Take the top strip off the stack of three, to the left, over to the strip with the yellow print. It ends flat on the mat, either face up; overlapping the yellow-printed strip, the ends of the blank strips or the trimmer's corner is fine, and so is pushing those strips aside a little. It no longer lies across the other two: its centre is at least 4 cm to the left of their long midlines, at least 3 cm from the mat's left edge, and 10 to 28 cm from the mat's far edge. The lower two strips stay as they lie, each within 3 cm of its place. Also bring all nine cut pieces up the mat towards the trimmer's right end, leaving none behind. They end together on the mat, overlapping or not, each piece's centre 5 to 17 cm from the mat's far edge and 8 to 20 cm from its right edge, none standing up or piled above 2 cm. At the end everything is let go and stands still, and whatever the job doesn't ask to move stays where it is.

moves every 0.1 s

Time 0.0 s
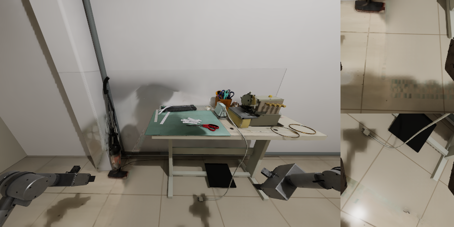C524 R611634341500582557583468546078e635619224 L387630344500580560600501500078e382626228 E500524

L501499501e497500502 B500500499
L502492506502501499500e490500508
L506487511502502497500e479500515
L508482515502503496500e468498525
L510476518503504496500e460495531
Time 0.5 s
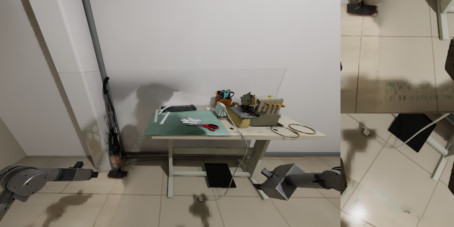C524 R611634341500582557583468546078e635619224 L391626348506580560600496496078e372625236 E500524

L512472518502504495500e453490537
L513469517501505495500e448483544
L511465514500505497500e445475547
L509464510499504498500e445467550
L506462507498503499500e446458549
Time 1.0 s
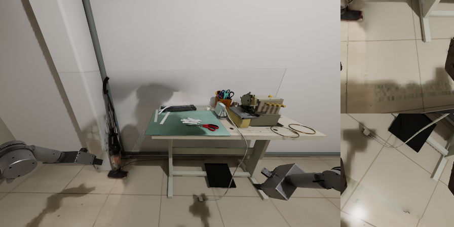C524 R611634341500582557583468546078e635619224 L397611354516581557599488489078e345612258 E500524

L501462503497501500500e448450548
L497461498496499502500e452442544
L492461494495497503500e458437539
L488461491496496504500e463434531
L485463488496494505500e469433523
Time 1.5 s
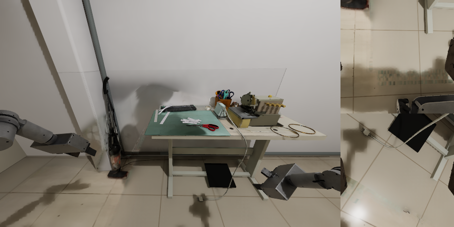C524 R611634341500582557583468546078e635619224 L394594350510587548600491497078e323581277 E500524

L484464485496492505500e475434516
L483466484497491505500e480437509
L484469484498491505500e485444503
L485473484499492504500e489452499
L488478487500493503500e493464496
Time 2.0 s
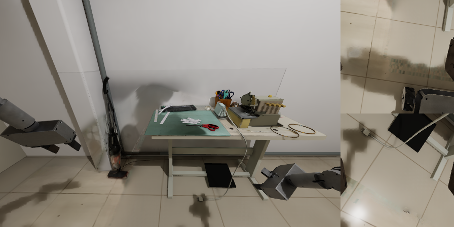C524 R611634341500582557583468546078e635619224 L385580341495591542599499514078e314553281 E500524

L492484490500494503500e496472497
L496489494501497502500e498484499
L499494498e499495499
L501497500
L502498500
L502498500
L502498501
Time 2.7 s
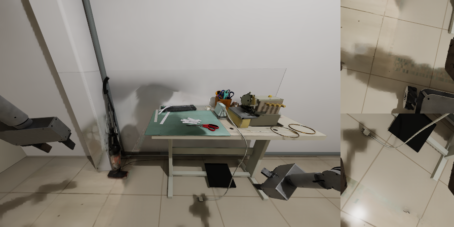C524 R611634341500582557583468546078e635619224 L383576339491590542598502519078e313546281 E500524

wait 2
B505498496
B510497493
B514495490
B517494489
B517494488
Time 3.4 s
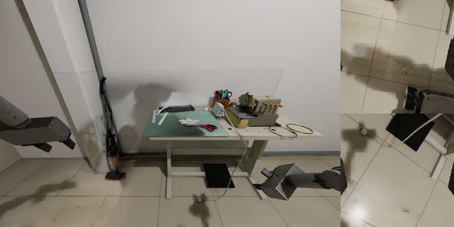C523 R615632346501582557583468545078e637617229 L387574346491590542598501518078e316544288 E500524

B517494488
B517494488
B517494488
B517494488
B517494487
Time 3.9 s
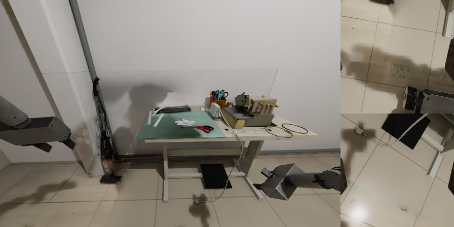C524 R618636343500582557583468546078e641621226 L390578342491590542598501518078e319548284 E500524

B518494487
B518494488
B518494488
B517493488
B517493488
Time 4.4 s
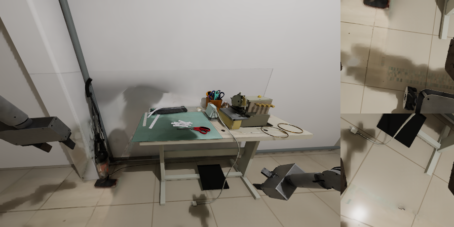C523 R614637345500582557583468546078e638621228 L386578342491590542598501519078e316548284 E500524

B517493487
B517494487
B517494488
B517494488
B517494488
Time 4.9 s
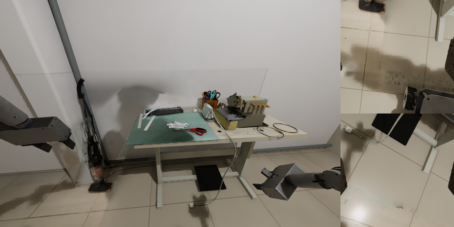C525 R615639343500582557582468547078e639623227 L387580340491590542598501519078e317550281 E500524

B518494488
B518494488
B518494488
B517494488
B517494488
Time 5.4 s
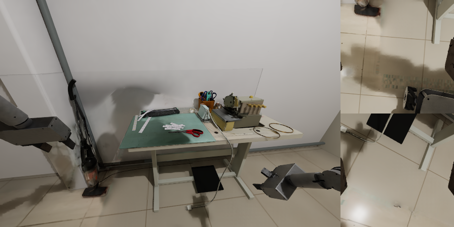C524 R616638344500582557583468546078e640622227 L388579343491590542598501518078e318549284 E500524

B517494487
B517494487
B518493487
B518493488
B518493488
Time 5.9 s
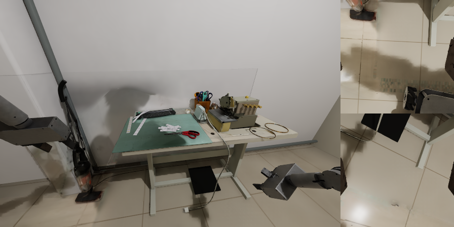C524 R613636344500582557583468546078e636621227 L385578343491590542598501518078e314548285 E500524

B517494488
B517494488
B517494488
B517494488
B518494487
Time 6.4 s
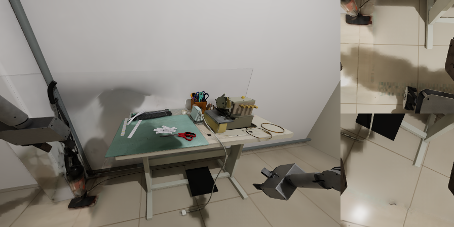C524 R614636345500582557582468547078e638620229 L386578342491590542598501519078e316548283 E500524

B518494487
B518494488
B517494488
B517494488
B517494488
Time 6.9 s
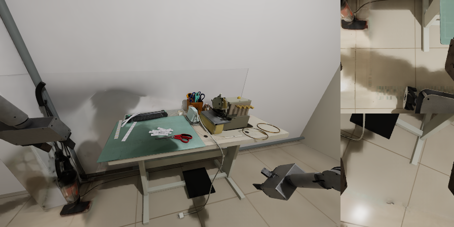C524 R614641344500582557583468546078e637625227 L386583342491590542598501518078e316553283 E500524

B517494487
B518494488
B518493488
B518493488
B517493488
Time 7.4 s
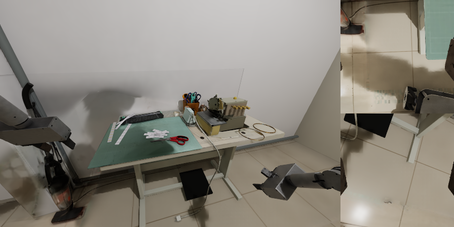C524 R613638348500582557583468546078e637622231 L385579345491590542598501519078e315549286 E500524

B517494488
B517494488
B517494487
B518494487
B518494488
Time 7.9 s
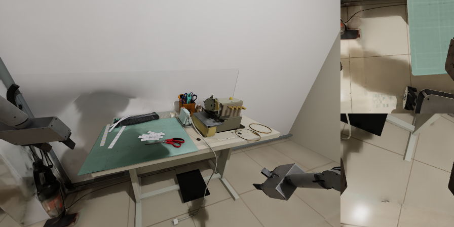C525 R612637341500582557583468546078e635621224 L384579340491590542598501518078e313549282 E500524

B518494488
B518494488
B517494488
B517494487
B517494488
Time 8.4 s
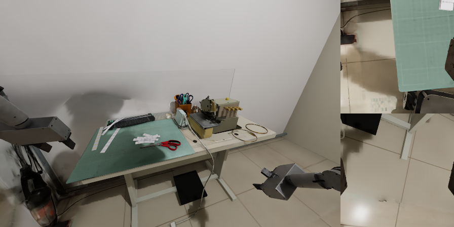C524 R612636343501582557583468546078e635621226 L384578342491590542598501518078e314548284 E500524

B517494488
B518494488
B518494488
B518494488
B518494487
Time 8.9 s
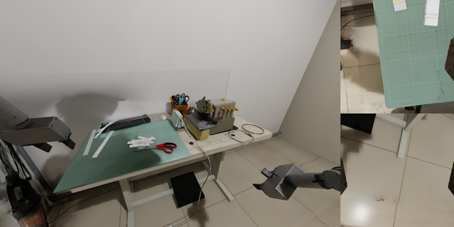C524 R611633341500582557583468546078e635618224 L383575340491590542598501518078e313545282 E500524

B517494487
B517494487
B517494488
B517494488
B518494488
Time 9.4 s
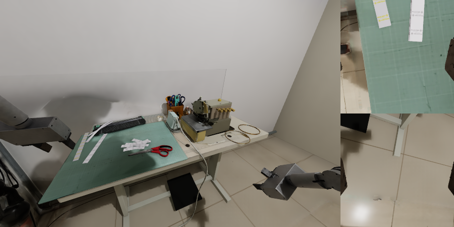C523 R614637346500582557583468546078e638621229 L386578344491590542598501519078e316548285 E500524

B518494488
B518494488
B518494487
B518494487
B517494488
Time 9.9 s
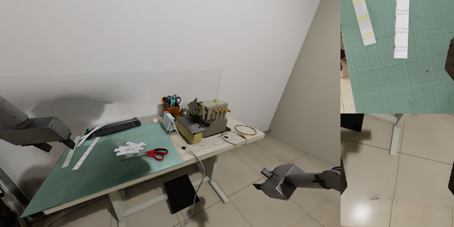C524 R613637342500582557583468546078e637621225 L385579341491590542598501518078e315549283 E500524

B517494488
B517494488
B518494488
B518494487
B513495491
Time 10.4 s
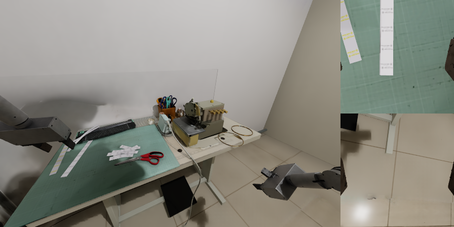C524 R614641343500582557583468546078e637625226 L386582341491590542598501518078e315552282 E500524

B508496495
hold
hold
hold
hold
